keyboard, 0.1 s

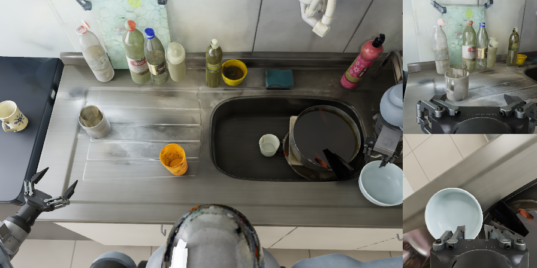R 500 924 348, 19 98 -11, -83 22 51, 33. L -442 913 320, 38 26 89, 92 1 -40, 103. Camera 1209, -2 90 44, 100 3 0

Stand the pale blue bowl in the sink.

R> f17 s1
